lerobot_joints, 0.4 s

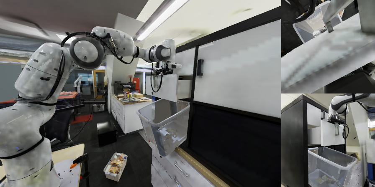R joints -7 28 7 -64 5 101 28, 735 10 444, 15 13 -98, 48 86 19, 27. Camera 228 -465 523, 49 86 -15, 87 -49 1
{"j1.pos": -6.8, "j2.pos": 27.6, "j3.pos": 7.0, "j4.pos": -63.7, "j5.pos": 4.9, "j6.pos": 100.7, "j7.pos": 27.9, "grip.pos": 31}

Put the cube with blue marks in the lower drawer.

{"j1.pos": -7.5, "j2.pos": 28.2, "j3.pos": 7.7, "j4.pos": -62.5, "j5.pos": 5.7, "j6.pos": 101.0, "j7.pos": 28.9, "grip.pos": 0}
